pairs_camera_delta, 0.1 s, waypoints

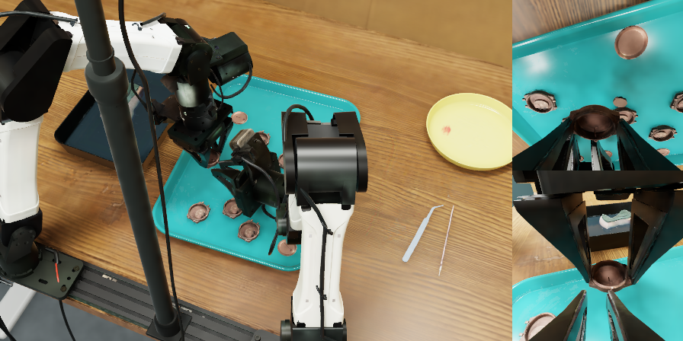R -61 0 1156, -81 -27 52, 55 -65 52, 14. L -81 -28 1165, 11 65 75, 57 -66 49, 37. Camera 999, 0 -59 -81

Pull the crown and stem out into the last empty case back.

R: position x=+1 y=-7 z=+2 rotation rx=+0.5 ry=+0.9 rz=+1.1 grip=-1 | L: position x=+0 y=+0 z=+0 rotation rx=+0.0 ry=+0.4 rz=+0.5 grip=-11
